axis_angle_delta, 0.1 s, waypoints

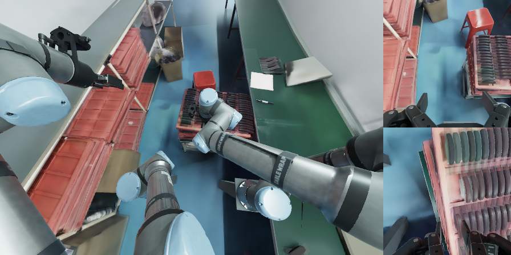R 404 -25 340, 11 -2 -99, 98 -19 11, 35. L 376 372 679, 47 1 -88, 0 -100 -2, 88. Camera 76 4 1009, 39 8 -92, 9 -99 -5

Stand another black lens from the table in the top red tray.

right position: -2.9 -12.3 1.0; rotation: 0.07 0.07 -1.00 5.5; gripper: 3.6
